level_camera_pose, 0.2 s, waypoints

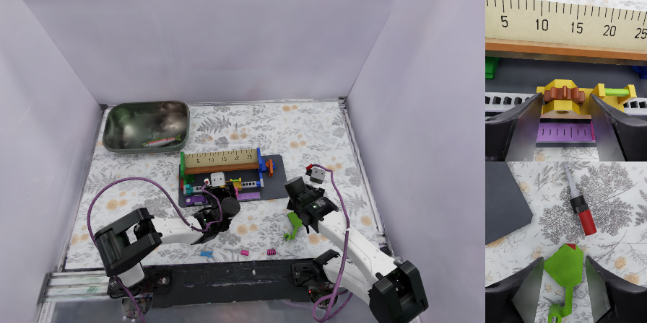R 217 885 316, 22 79 58, 94 -2 -34, 50. L -71 884 386, -6 25 97, 99 -12 9, 53. Camera 966, 1 88 48, 100 -1 0
R554721329522579558594498466050 L482721347494525597599488509053

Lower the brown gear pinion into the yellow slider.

R557718334506584553600497493050 L480720338493534594599494510062
